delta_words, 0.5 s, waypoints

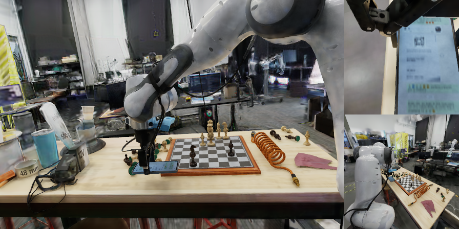R -121 377 715, 0 100 -1, 13 1 99, 79. Camera 441, -3 24 97, 99 10 0

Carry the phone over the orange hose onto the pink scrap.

R right 104 up 126 away 11 cw 11 close 40
